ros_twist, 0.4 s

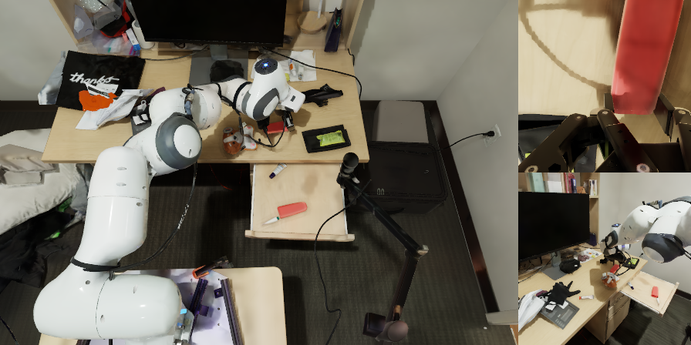R 673 -417 26, 6 -28 -96, 98 22 0, 43. Camera -67 -272 1080, 45 -2 -89, -4 -100 0

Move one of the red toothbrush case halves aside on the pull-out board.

twist: {linear: {x: 0.000, y: 0.000, z: 0.000}, angular: {x: 0.00, y: 0.00, z: 0.00}}
gripper: {position: 0.003}
